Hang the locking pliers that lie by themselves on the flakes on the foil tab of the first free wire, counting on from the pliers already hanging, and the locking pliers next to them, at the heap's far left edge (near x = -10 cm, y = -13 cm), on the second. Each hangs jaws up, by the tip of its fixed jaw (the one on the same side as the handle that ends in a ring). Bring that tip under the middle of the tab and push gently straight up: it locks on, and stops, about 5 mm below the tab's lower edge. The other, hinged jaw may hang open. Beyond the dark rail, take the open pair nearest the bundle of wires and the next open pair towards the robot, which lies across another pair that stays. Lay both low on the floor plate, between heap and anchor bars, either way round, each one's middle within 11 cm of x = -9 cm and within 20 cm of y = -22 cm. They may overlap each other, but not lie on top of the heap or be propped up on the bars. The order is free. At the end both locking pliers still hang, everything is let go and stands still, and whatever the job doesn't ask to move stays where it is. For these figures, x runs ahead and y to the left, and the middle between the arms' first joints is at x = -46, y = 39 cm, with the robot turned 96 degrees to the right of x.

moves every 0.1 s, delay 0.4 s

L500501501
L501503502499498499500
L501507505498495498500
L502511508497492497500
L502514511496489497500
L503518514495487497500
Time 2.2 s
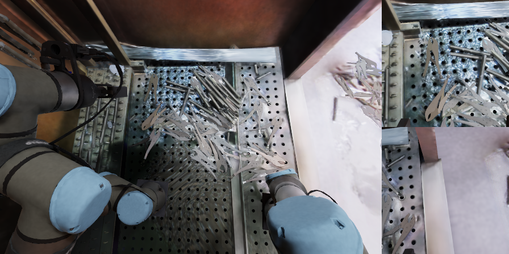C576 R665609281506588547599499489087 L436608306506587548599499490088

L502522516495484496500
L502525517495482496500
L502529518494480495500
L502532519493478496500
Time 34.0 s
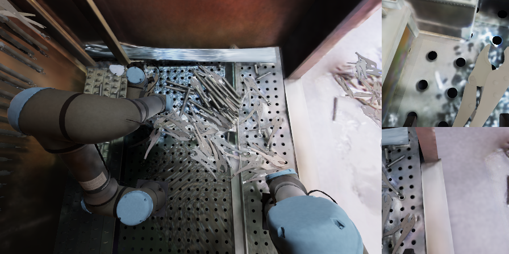C576 R665609281506588547599499489087 L421723376486590541597505522078

L501502499
L500502500
L500502500
L500502500
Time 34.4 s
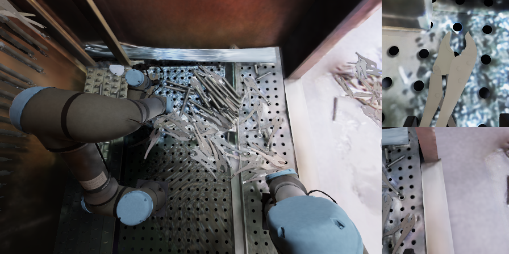C576 R665609281506588547599499489087 L428724375496591542599500511078

hold
hold
hold
hold
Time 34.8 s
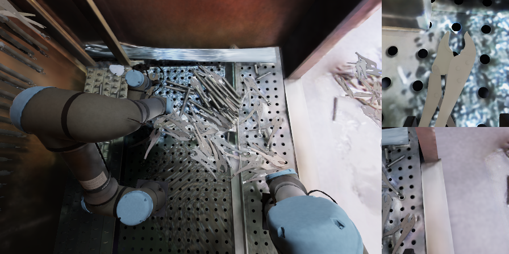C576 R665609281506588547599499489087 L428725375496591542599500511078

L498511504500502500500
L492537513500506500500
L486560519500509500500
L485558516500508500500
L492531507500505500500
L498509501
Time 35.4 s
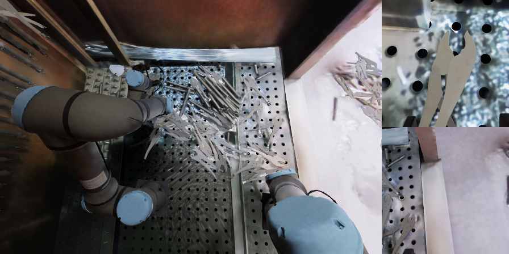C576 R665609281506588547599499489087 L427729377497591542600500508078

hold
hold
hold
L500499499
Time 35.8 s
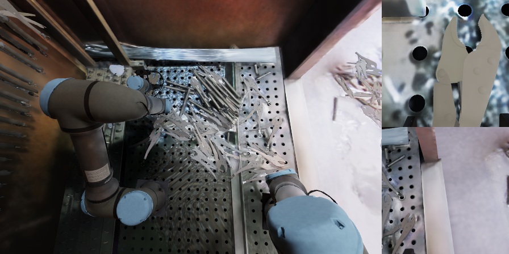C576 R665609281506588547599499489087 L424744381500591542600500501078

L500498499
L500497499
L500496500
L500496500500500500491
L500497499500500500491
L500497499500500500485
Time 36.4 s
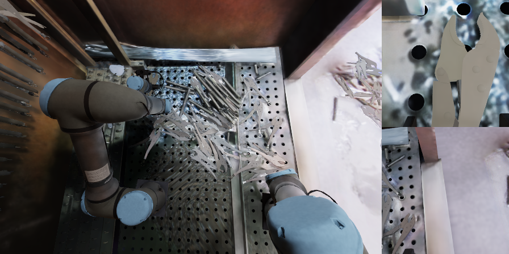C576 R665609281506588547599499489087 L424744380500591542600500500078

L500497499500500500493
L502497500500500500487
L504499500500500500493
L507499500500500500483
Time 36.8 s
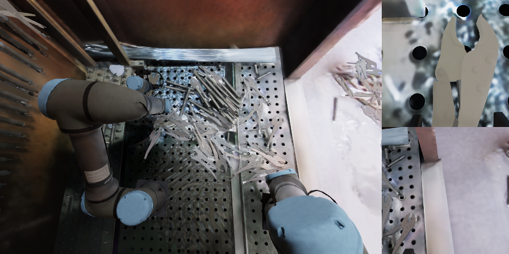C576 R665609281506588547599499489087 L424743380500591542600500500069

L507499500500499500489
L507499500500499500490
L506499501
L504499501
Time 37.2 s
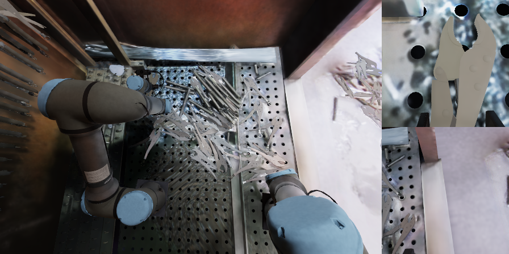C576 R665609281506588547599499489087 L425742380500591542600500500055

L502499501500500500460
L500499501500500500460
L500499501500500500460
L500500501500500500472
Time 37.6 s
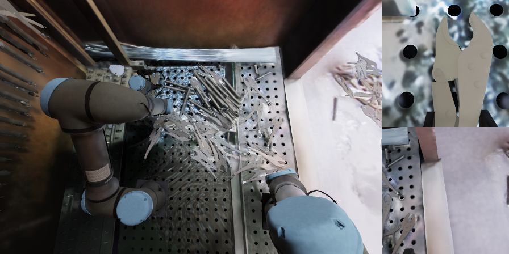C576 R665609281506588547599499489087 L427742380500591542600500501045

L500498500500500500475
L500497500500500500475
L500491500500500500475
L500485501
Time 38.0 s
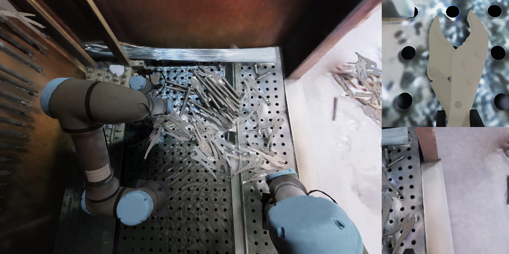C576 R665609281506588547599499489087 L427742380500591542600500501025

L500485501
L500492501
L500497501
hold
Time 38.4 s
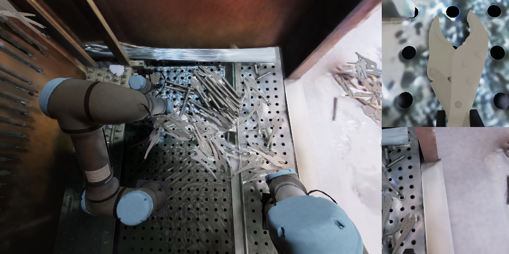C576 R665609281506588547599499489087 L427741380500591542600500501025

hold
hold
hold
L501492497502499502490
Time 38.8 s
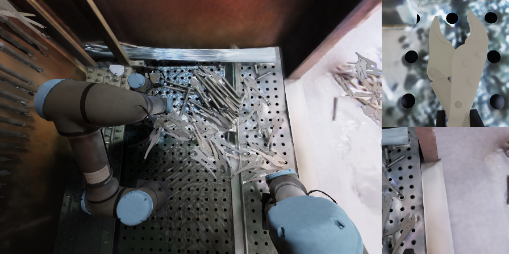C576 R665609281506588547599499489087 L427738380500591542600500501025

L503473488505495505490
L504450474510489509490
L502431463514484511490
L498426456517483511490
L495433459517486508490
L495454470512490505490
L498479486506495502490
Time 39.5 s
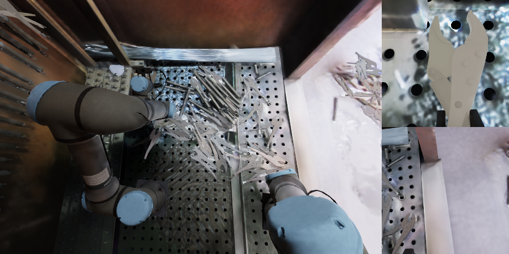C576 R665609281506588547599499489087 L428727374490587548599506510025

L500495496
hold
hold
hold
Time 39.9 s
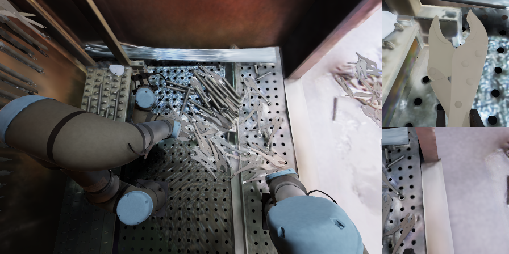C576 R665609281506588547599499489087 L426705361473575560595512528025

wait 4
L497499502500499500490
L490496507502495502490
L478492513504490504490
L466486520506484506490
L456480524508480507490
L448474527511475509490
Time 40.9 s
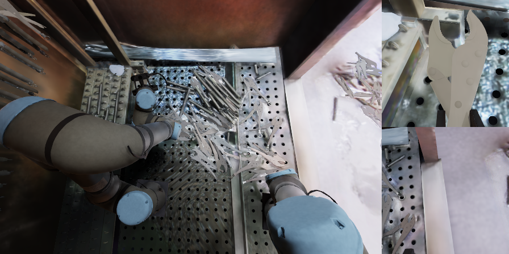C576 R665609281506588547599499489087 L425705361471574560595512530025

L442467526513473511490
L439459526516471512490
L437452523518471514490
L439446520520471516490
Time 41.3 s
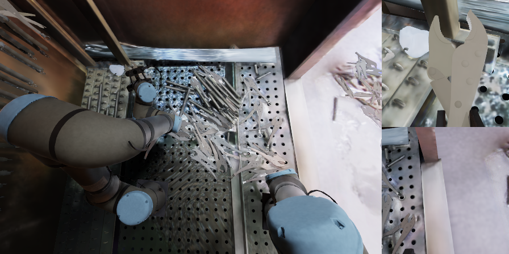C576 R665609281506588547599499489087 L411698369451565558584516552025

L441440516521472518490
L447434513523474519490
L452432510523476520490
L460432507523479520490
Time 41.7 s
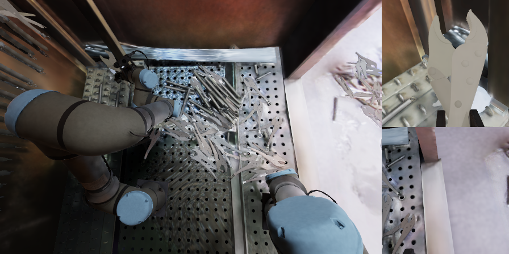C576 R665609281506588547599499489087 L389682378422542547556512582025

L467434505522482520490
L475437503520486520490
L481442502518488519490
L487449501515491518490
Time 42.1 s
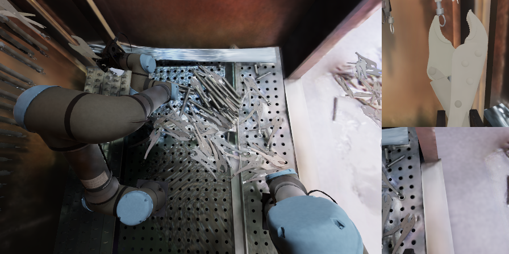C576 R665609281506588547599499489087 L373661382406514530530498595025

L491459501512493515490
L495470501509495511490
L497482501506497506490
L498492500503499503490
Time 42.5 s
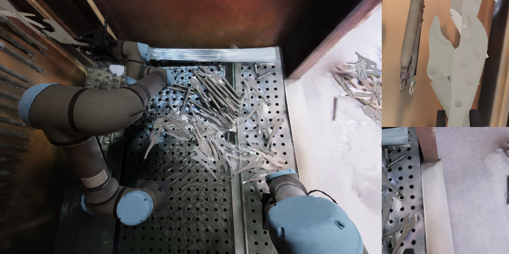C576 R665609281506588547599499489087 L364636384402482511515477596025

L499498500
hold
L499498500
hold
